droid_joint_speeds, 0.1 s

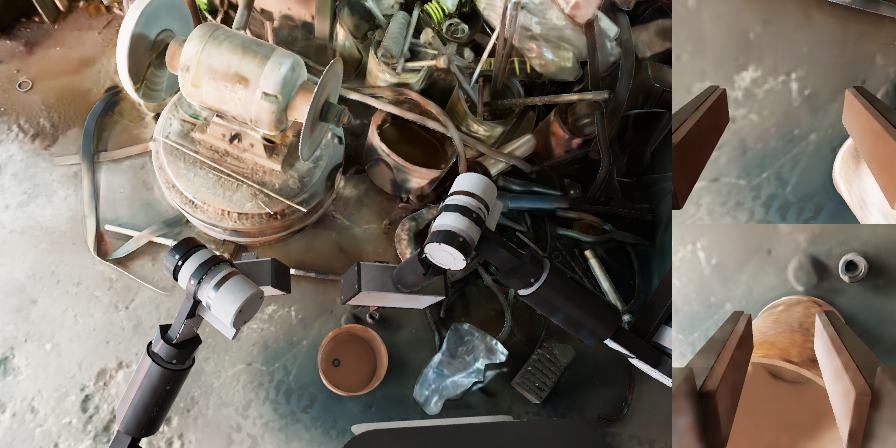R joints -50 112 39 -64 27 94 60, 383 102 166, -1 23 -97, -4 -97 -23, 25. L joints -97 -91 124 -117 -13 111 -40, 422 279 132, 9 -25 -97, 0 -97 25, 48. Camera 222 201 950, 37 -6 -93, -5 -100 5

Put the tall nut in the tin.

[-0.11, 0.00, 0.14, 0.30, -0.11, -0.16, 0.94, 0.69, 0.00, 0.00, 0.00, 0.00, 0.00, 0.00, 0.00, 0.37]
